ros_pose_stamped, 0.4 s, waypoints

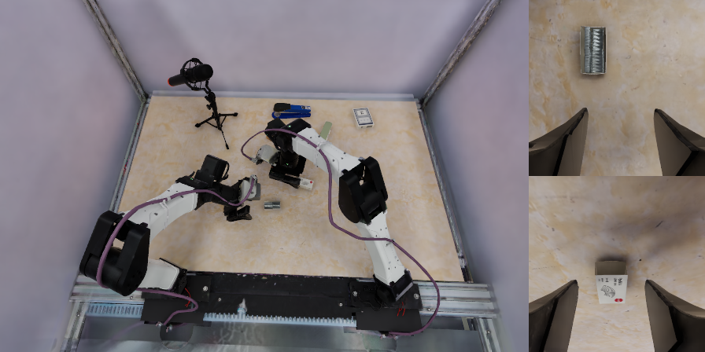R 363 -53 38, 1 1 -100, 97 -26 1, 61. L 236 99 70, 2 -79 -62, -100 -3 0, 58. Camera -88 31 913, 46 3 -89, 4 -100 -1
right_pose: {position: {x: 0.3635, y: -0.0534, z: 0.0384}, orientation: {x: -0.794, y: -0.608, z: -0.007, w: 0.000}}
right_gripper: {position: 0.0605}
left_pose: {position: {x: 0.2364, y: 0.0995, z: 0.0705}, orientation: {x: 0.646, y: -0.626, z: 0.312, w: 0.306}}
left_gripper: {position: 0.0579}

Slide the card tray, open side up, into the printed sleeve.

right_pose: {position: {x: 0.3617, y: -0.0587, z: 0.0205}, orientation: {x: -0.799, y: -0.601, z: 0.001, w: -0.001}}
right_gripper: {position: 0.0611}
left_pose: {position: {x: 0.2364, y: 0.0995, z: 0.0705}, orientation: {x: 0.646, y: -0.627, z: 0.312, w: 0.302}}
left_gripper: {position: 0.0581}
